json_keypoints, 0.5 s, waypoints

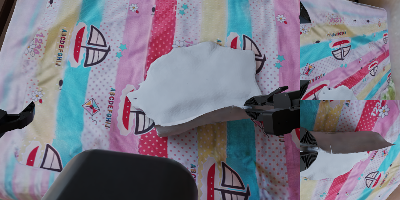R 396 -263 301, 33 49 -80, 84 23 49, 9. L 376 338 291, 80 -21 -56, -27 -96 -2, 94. Camera 48 -34 1083, 40 4 -91, 9 -100 0
{"right": {"points": [356.5, -322.0, 397.1, 383.7, -266.0, 293.4, 408.5, -259.2, 307.8]}, "left": {"points": [280.6, 364.1, 358.4, 360.9, 283.4, 289.8, 391.7, 393.5, 291.6]}}

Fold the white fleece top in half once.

{"right": {"points": [416.6, -300.9, 407.2, 451.9, -243.8, 307.3, 468.6, -239.7, 317.5]}}
